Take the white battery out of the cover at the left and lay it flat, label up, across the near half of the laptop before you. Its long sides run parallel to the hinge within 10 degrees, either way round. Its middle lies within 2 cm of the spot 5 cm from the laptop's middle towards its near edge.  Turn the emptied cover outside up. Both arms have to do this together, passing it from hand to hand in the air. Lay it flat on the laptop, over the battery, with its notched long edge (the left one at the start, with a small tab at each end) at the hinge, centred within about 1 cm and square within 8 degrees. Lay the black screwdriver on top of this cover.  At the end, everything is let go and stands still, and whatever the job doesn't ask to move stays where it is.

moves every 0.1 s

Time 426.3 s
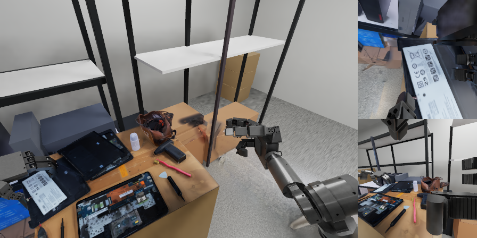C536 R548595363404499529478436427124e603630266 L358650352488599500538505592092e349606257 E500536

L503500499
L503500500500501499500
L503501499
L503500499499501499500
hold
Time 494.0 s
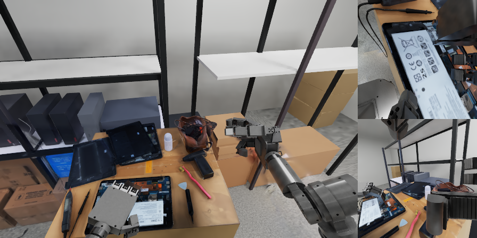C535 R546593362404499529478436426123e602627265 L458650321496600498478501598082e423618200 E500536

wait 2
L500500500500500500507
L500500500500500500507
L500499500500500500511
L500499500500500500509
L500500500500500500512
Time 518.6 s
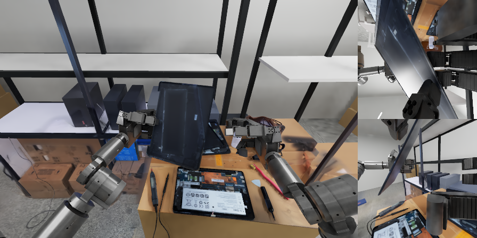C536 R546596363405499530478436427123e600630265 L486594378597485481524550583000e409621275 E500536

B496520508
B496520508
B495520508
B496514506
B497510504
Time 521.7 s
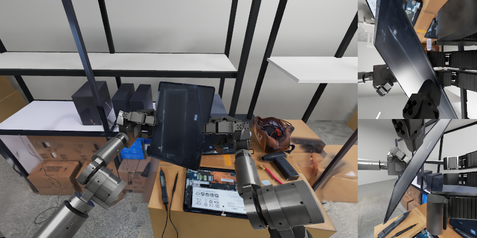C534 R523585363408506539465441427052e570621264 L485589380597485482523550583000e408616277 E500536

R495500502
R496500502
R496500502
R496500501
R497500501
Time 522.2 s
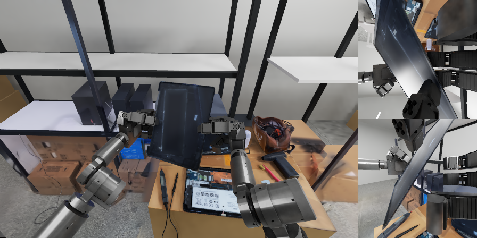C534 R521585364408506539465441428052e568620264 L485589380597485482523550583000e408616277 E500536

R497500501
R497500501
R498500501
R498500501
R498500501
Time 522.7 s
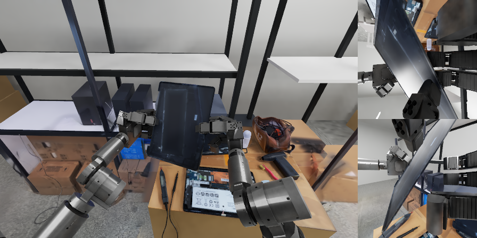C534 R519585365408506539465441428052e567619264 L485589380597485482523550583000e408616277 E500536

R498500501
R498500501
R498500501
R498500501
R498500501
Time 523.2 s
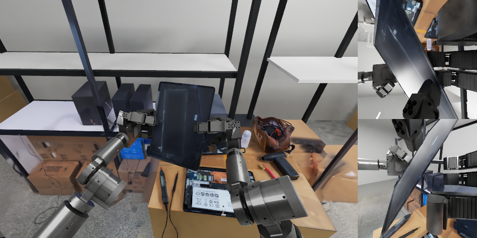C534 R518585365408506539465441428052e567619265 L485589380597485482523550583000e408616277 E500536

R498500501
R498499501e502499506
R498499501e502499506
R499500501500500499480
R500501500500500499480
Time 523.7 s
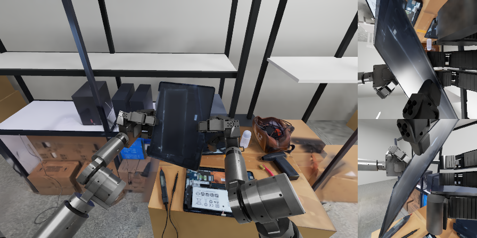C534 R518585366408506540464441428030e567618266 L485589380597485482523550583000e408616277 E500536

R500500500500500500505
hold
hold
hold
R500500500500500500484
R500500500500500500484
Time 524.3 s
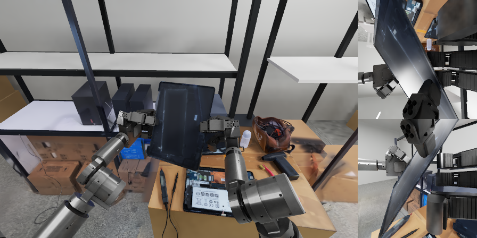C534 R518585366409506540464441428013e567618266 L485589380597485482523550583000e408616277 E500536

hold
hold
hold
hold
R500500500500500500484
R500500500500500500484
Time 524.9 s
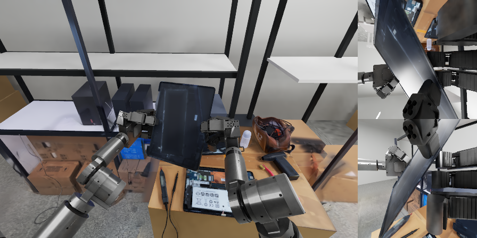C534 R518585366409506540464441428000e567618266 L485590380597485482523550583000e408616277 E500536

hold
hold
hold
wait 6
L500501500500500500522
L500500500500500500522
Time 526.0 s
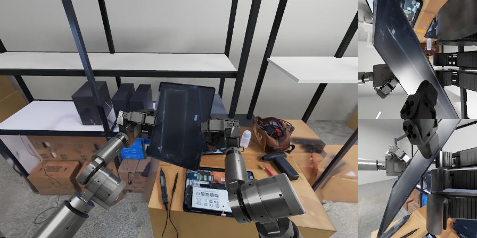C534 R518585366409507540464441428000e567618266 L485589380597485482524550583009e408616277 E500536

L500500500500500500511
hold
hold
hold
L500500500500500501524
L500500500500500500524
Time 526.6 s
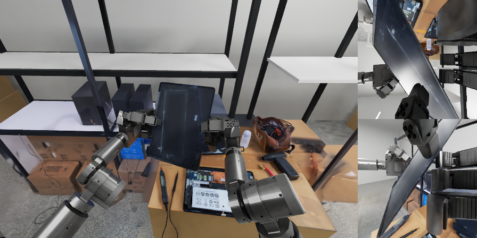C534 R518585366409507540464441428000e567618266 L485589380597485482523550583037e408616277 E500536

L500500500500500500510
hold
hold
hold
L496501501500500500513
L492501501500500500513
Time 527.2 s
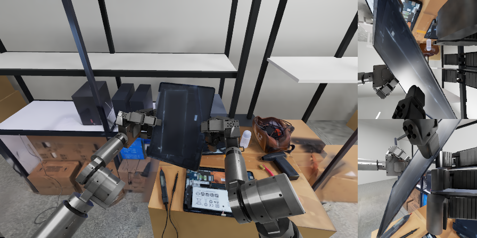C534 R518585366409507540464441428000e567619266 L484590381597485482523551583050e407616278 E500536

R501500499502501498500 L489501502500500500505
R502500498504502496500 L488501502
R503501498504502496500 L489502502e477496507
R504501496506504493500 L489501501e473494508
R506500494509505489500 L487500500
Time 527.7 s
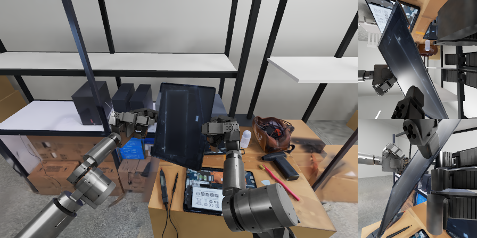C534 R519585365411510544457449425000e569620266 L478590382597484482524550583052e398615280 E500536

R505500496506503492500 L491501500
R505501496507504491500e501505488 L491498500
R506501494510506488500e501506484 L488496499e475491507
R504501496506503493500 L492498499e477490508
R504500496506503493500 L492499499
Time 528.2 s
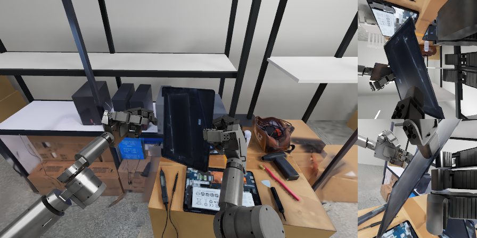C534 R522585362418519554443470424000e571623261 L472589381597485482523551583052e387612282 E500536

R506500494510505488500e503505487 L489496498
R507501493511506486500e502505483 L487496498
R507502492511506487500 L487496498e475487505
R507501492511506487500 L487496498e473484507
R507501493511506486500e504504489 L487496499
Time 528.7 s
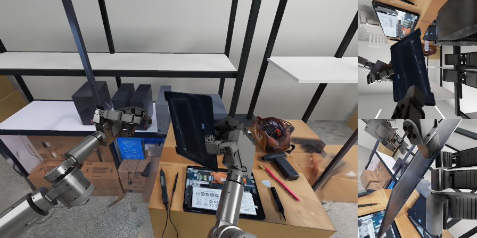C534 R525585358430525567431502427000e575625257 L465587380597485482524551583053e377607283 E500536

R507500493511506487500e501503486 L487496499
R507501493511506487500 L487496498
R507500493511506487500 L487496498e478484503
R507501493511506486500e504502494 L487496498e477482503
R507502492511506486500e502502490 L486496499
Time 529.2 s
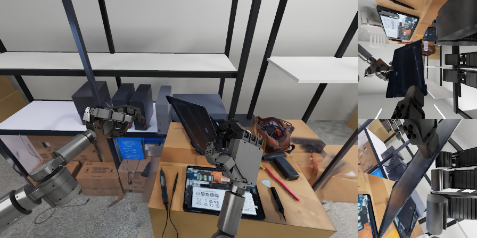C534 R529586354445525579428534439000e578627254 L458585379597485482523551583053e368601284 E500536

R507503491510507486500 L487496498
R506503491510506486500 L487496498
R506504491509506486500 L487496498
R506505490509506486500e506502493 L487495498
R506505490509506486500e505502490 L486495499
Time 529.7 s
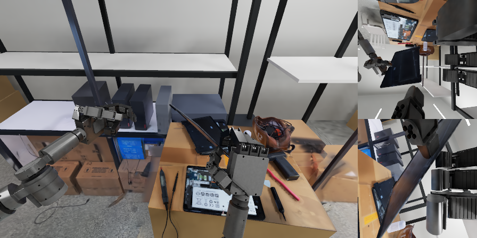C534 R532588349461522589435562456000e583628253 L451582378597485482523551583053e361597283 E500536

R506506490508506486500 L491498499
R505506489507505486500 L497499500
R503505493504504491500
R502505493504503492500e503501494
R504507490506505488500e506502493
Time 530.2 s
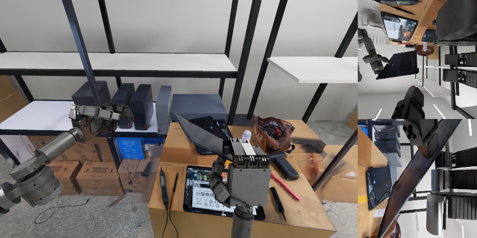C534 R534591344474519595447579470000e588629251 L450582378597485482523551583053e358595282 E500536

R503506492505504491500
R503506493504503492500
R504507491504505489500
R503506491504505490500
R502507491504504490500
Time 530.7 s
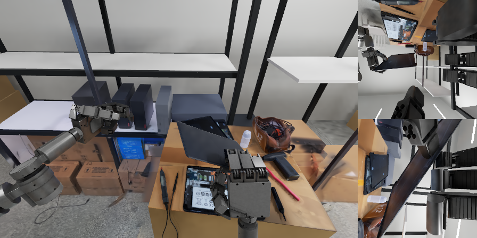C534 R536594340485515598460589480000e593630249 L450582378597485482523551583053e358595282 E500536

R502508490504504489500
R503508490503504490500
R502508491503504491500
R502508492503504491500
R502507492503504491500
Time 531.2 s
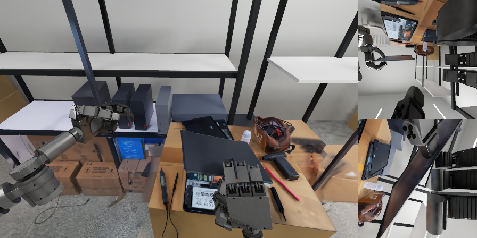C534 R537599335496511599476596489000e599630247 L450582378597485482523551583053e358595282 E500536

R502506493503503493500
R502505494502503494500
R501505494502503494500
R501505494502502494500
R501504495501502495500
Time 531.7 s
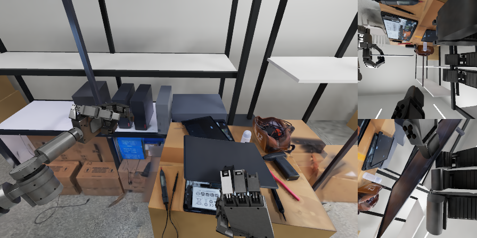C534 R538601332502507600486599493000e602631245 L450582378597485482523551583053e358595282 E500536

R501504496501502496500
R501504496502502496500
R501502497501502496500
R501502497501501497500
R501503497501501497500
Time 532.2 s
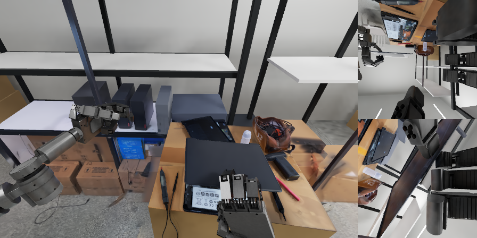C534 R539603330505505600493600496000e604631243 L450582378597485482523551583053e358595282 E500536

R501502498501502497500
R501502498501501498500
R501502498501501498500
R500502498
R500501498501501498500
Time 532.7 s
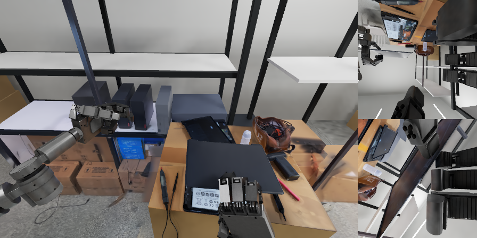C534 R539604329507503600497600498000e605630242 L450582378597485482523551583053e358595282 E500536

R501501498501501497500
R501502498
R501501498500501498500
R500501498
R500502498501501498500
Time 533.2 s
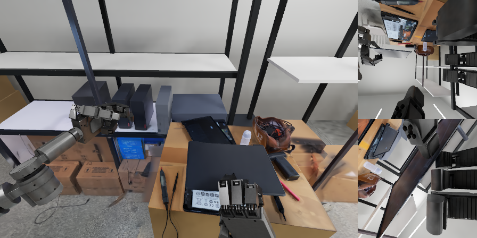C534 R539605328509502600500600498000e606630241 L450582378597485482523551583053e358595282 E500536

R501502498
R501501498501501498500
R500501499
R500501499500501498500
hold
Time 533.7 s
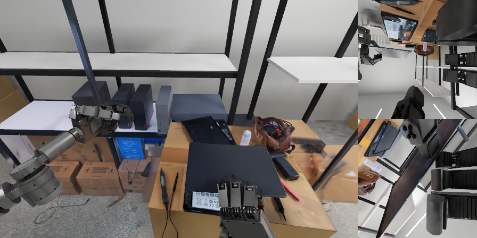C534 R540605327510501599503600499000e607631240 L450582378597485482523551583053e358595282 E500536

hold
hold
hold
R500507500e500507501 L500507500e500508499
R500514500e499514501 L499514500e500515499
R500518500e499518501 L500518499e500519500
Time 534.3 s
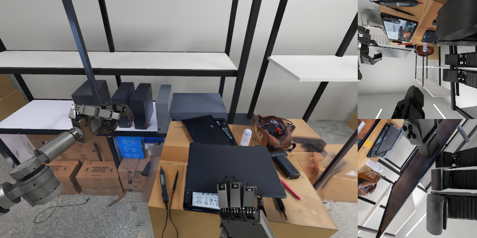C535 R540611323511501599504600499000e608635235 L450586374597485482523550583053e358600278 E500536

R500518500e500519501 L500518500e500519500
R500518500e500518501 L500518500e500518500
R500517500e499518500 L500517500e500518500
R500518500e499518500 L500517500e500518500
R500518500e500519500 L500518500e500519500
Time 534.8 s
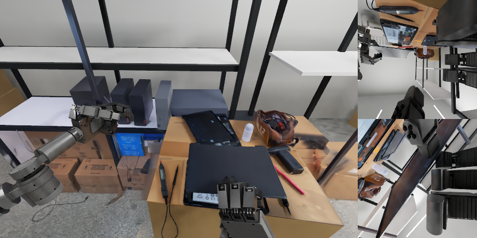C535 R538607324511501599504600499000e606631237 L448582375597485482523551583053e357595279 E500536

R500517500e500519500 L500518500e500519500
R500518500e500519500 L500518500e500519500
R500518500e500519501 L500518500e500519500
R500518500e500519500 L500518500e500519500
R500518500e499519500 L500518500e500518500
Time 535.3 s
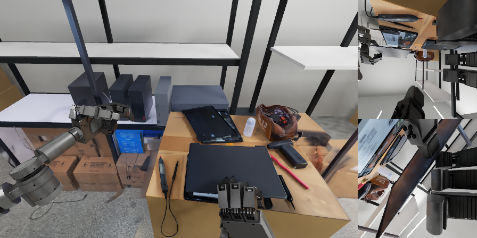C535 R536610321510501599504600499000e604634234 L446586371597485482523550583053e355599276 E500536

R500517500e500519500 L500517500e500518500
R500511500e500512501 L500511500e500512500
R500506500e500507500 L500506500e500507500
R500504500e500505500 L500503500e500504501
R500503500e500506500 L500503500e499504501
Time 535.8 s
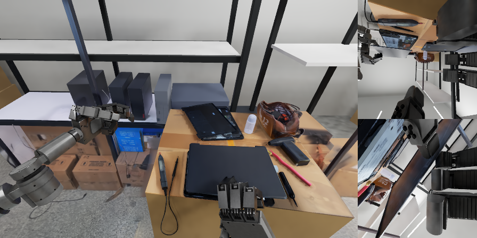C536 R539609323512501599504600499000e605633236 L450585375597485481525551583053e357598281 E500536

R500503500e500505500 L500503500e500504500
R500503500e500505500 L500503500e500504501
R500503500e500506500 L500503500e499504501
R500503500e500505500 L500503500e500504501
R500503500e500505500 L500503500e500504501
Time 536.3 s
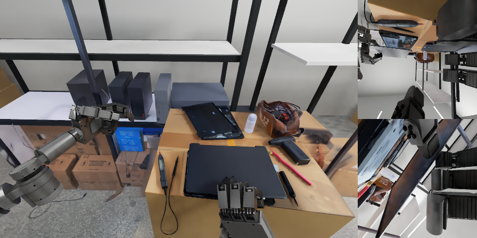C536 R539612324511501599504600499000e606636237 L449588375597485482524551583053e357601279 E500536

R500503499e500505500 L500503500e500504501
R500504500e500505500 L500504500e500505500
R500503500e499505501 L500503500e500503501
R500503500e500505500 L500503500e499503501
R500504500e500505501 L500503500e500504500
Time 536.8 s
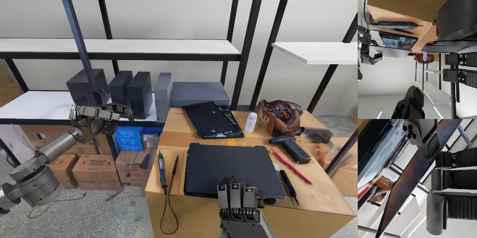C536 R539612324511501599504600499000e606636237 L449588375597485482524551583053e357601279 E500536

R500503500e500505500 L500503500e500504501
R500502500e500505500 L500503500e499504501
R500503500e500505500 L500503500e500504500
R500503500e499504501 L500503500e500503500
R500502500e500504500 L500502500e499502501
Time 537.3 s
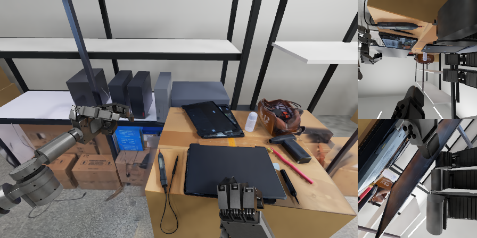C536 R539613325510501599504600499000e607636239 L449588376597485482523551583053e358601280 E500536

Re500504500 Le499502501
Re500504500 Le499502501
Re500504500 Le499502501
Re500504500 Le499502501
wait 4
R500507500501500501500
R499513500501500502500
R498510500
R499510500500500502500
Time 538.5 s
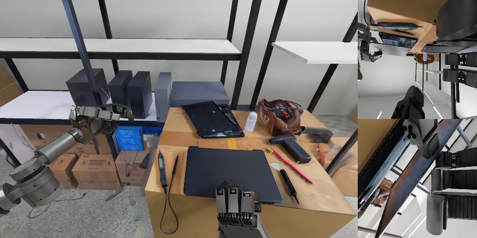C536 R539617325510500599502600500000e605636241 L449588376597485482523551583053e358601280 E500536

R499513501
R499510501500501502500
R499510500
R499511500
R499510500
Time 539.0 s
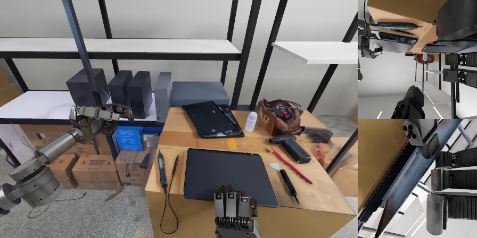C536 R538623325511500599500600500000e601636244 L449588376597485482523551583053e358601280 E500536

R500508500
R500506499501500501514
R500504498501500501508
R500502498500500500509
R499502497500500500508
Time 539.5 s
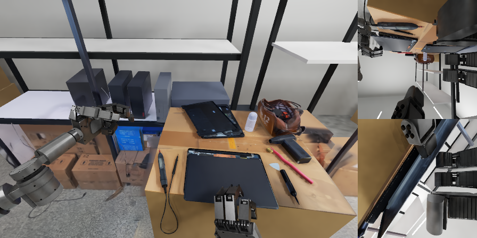C536 R538625325511499599499600501011e599636246 L449588376597485482523551583053e358601280 E500536

R499502497500500500513
R500502497500500500511
R500502496500500500510
R499502495500500500507
R499503493
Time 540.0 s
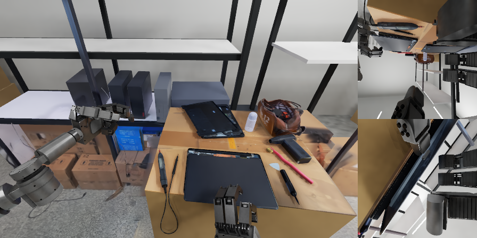C536 R539626323512500599499600501027e599636245 L449588376597485482523551583053e358601280 E500536

R499503492
R499502495
R499501495
R500501494
R500501494
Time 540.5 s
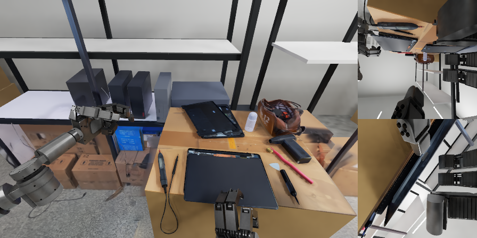C536 R538626320512500599499600500027e599636243 L449588376597485482523551583053e358601280 E500536

R499500494
R499501497
R500497498
R500492496
R500490497
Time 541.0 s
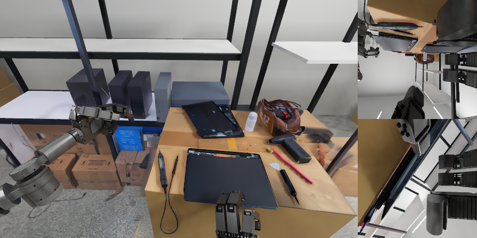C536 R538624318513499599499600501028e600637240 L449588376597485482523551583053e358601280 E500536

R500489499
R500494500
R500500500
hold
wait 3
R500500504
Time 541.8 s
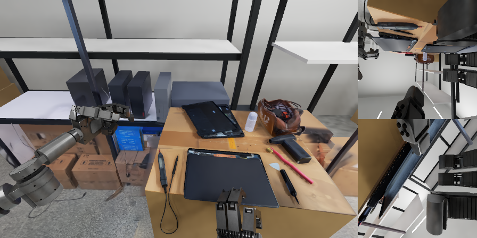C536 R538621318513500599499600501028e602637238 L449588376597485482523551583053e358601280 E500536

R501500509
R501499511
R501499511
R502500511
R502500511
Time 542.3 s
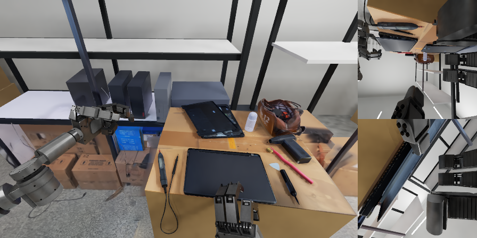C536 R538621322511499599499600501028e601636242 L449588376597485482523551583053e358601280 E500536

R501499506
R500498502
R499497495
R499496491
R499497490
